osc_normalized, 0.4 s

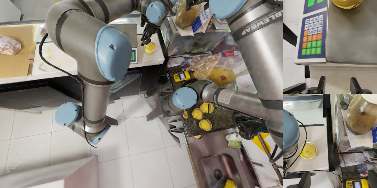R 377 -365 420, 48 -1 -88, 0 -100 0, 87. L 469 -147 142, 5 39 -92, 99 -12 0, 42. Camera -113 -3 746, 29 -12 -95, -15 -99 7

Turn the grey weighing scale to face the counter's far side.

[0.000, 0.000, 0.000, 0.000, 0.000, 0.000, -1.00, 0.011, 0.012, -0.150, 0.013, -0.002, -0.003, 0.77]
